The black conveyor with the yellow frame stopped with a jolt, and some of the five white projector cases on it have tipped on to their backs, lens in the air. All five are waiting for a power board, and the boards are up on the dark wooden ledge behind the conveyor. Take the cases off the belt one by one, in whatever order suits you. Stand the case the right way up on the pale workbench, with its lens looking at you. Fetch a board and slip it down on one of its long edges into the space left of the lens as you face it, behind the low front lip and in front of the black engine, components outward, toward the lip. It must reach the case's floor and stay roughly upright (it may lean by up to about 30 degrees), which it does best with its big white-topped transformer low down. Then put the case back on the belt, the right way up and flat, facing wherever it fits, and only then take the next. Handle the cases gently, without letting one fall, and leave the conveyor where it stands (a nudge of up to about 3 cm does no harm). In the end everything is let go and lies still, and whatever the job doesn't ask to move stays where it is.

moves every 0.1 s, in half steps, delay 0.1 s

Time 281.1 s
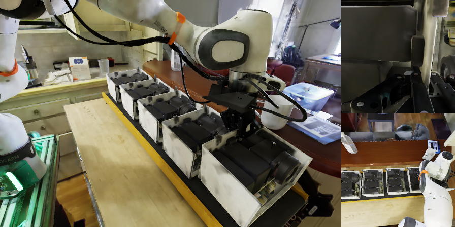C529 R553589361505599491446510583008e433492362

R528498480492498494493
R528496480492498494493
R525498480490498495493
R524508481492498497493
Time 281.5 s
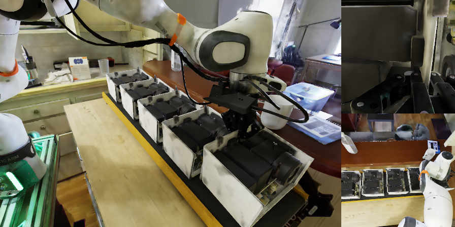C529 R554589360506599490445512583008e433493362

R518520487494500497493
R512532492
R506540495
R504540496
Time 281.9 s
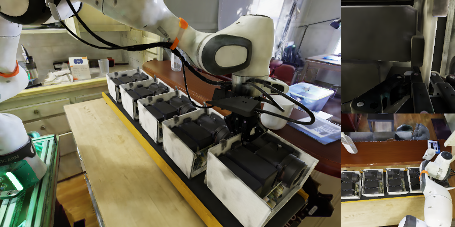C529 R556591359508599489444514582008e435495362

R502538496
R499534496499502501493
R497530497
R497528497
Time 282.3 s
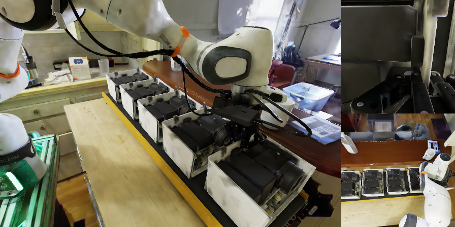C529 R557597359507599489444513582008e437497361

R497524497
R497528497
R497532497500502500493
R497532497
R499532496
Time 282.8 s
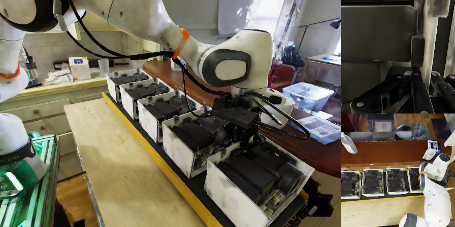C529 R557598359507599489444513582008e437498361

R499530496
R497528494
R497528494
R497528494
R497528494
R497528494
R499514496500502500521
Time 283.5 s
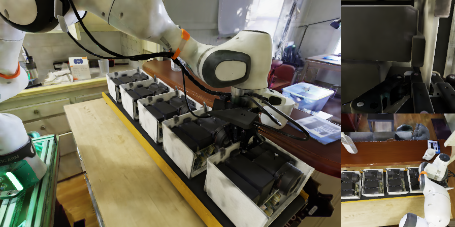C529 R557598359507599489444513582008e437498362

R499500499500500500521
R499488501500500500520
R493478504500500503510
R484456506
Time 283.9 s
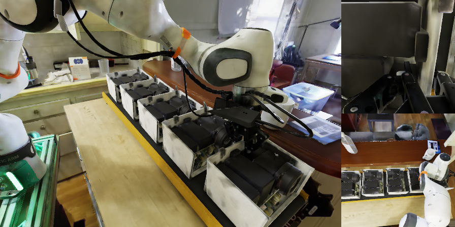C529 R559596359509599489444514582029e437497362

R475436511
R467416514
R461406514
R450396504503500506500
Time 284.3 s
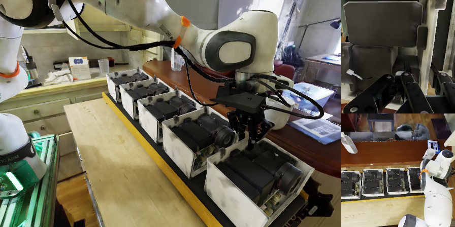C529 R559586359510599488444515581029e435495362

R442394496503500506500
R441418494505500506500
R442442496507502507500
R452480500507502507500
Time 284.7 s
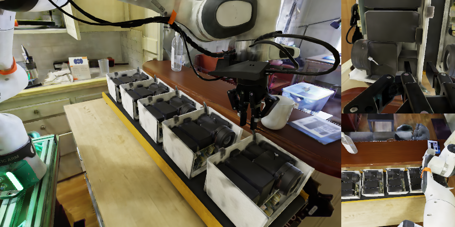C529 R556568357511599487444517581029e429489363

R459506505505502509500
R464522508505502509500
R467526508505500509500
R468524510505500509500
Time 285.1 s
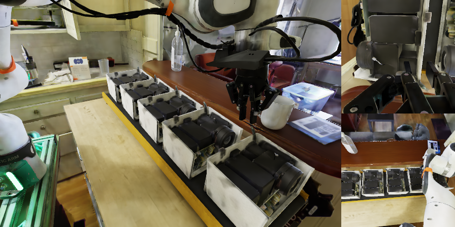C529 R554564356511599487444517581029e427487363

R470520508507502507500
R474516507505502506500
R480508505
R489500502
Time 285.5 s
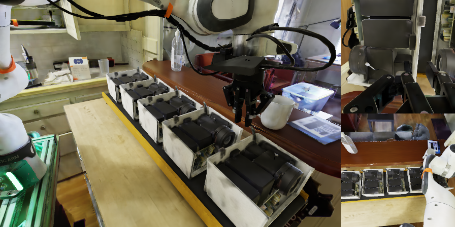C529 R551567357508599489444514582029e427487363

R494498503
hold
hold
hold
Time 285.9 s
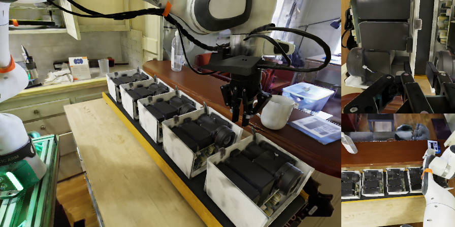C529 R550567358507599489444513582029e426486363

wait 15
R504498499
R504498499
hold
hold
